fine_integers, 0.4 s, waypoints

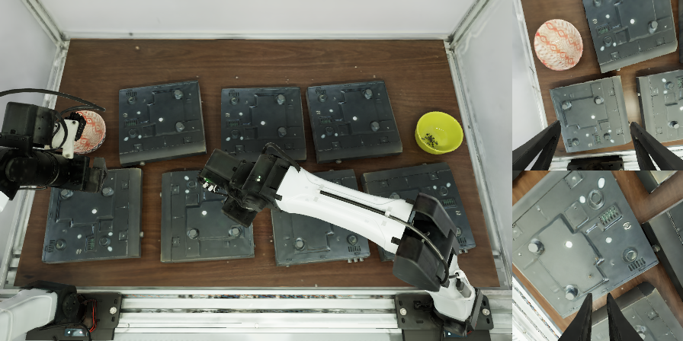R 219 41 82, 11 21 -97, 87 -49 -1, 16. L 265 362 162, 32 -4 -95, -13 -99 0, 88. Camera -1 6 861, 36 0 -93, 0 -100 0
21884,4123,8236,-25833,-15169,-3025,1648,26549,36231,16242,30707,-2049,5121,8785

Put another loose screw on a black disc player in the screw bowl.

20998,5642,7788,-25419,-15989,-3004,1772,26548,36224,16242,30715,-2049,5117,8817
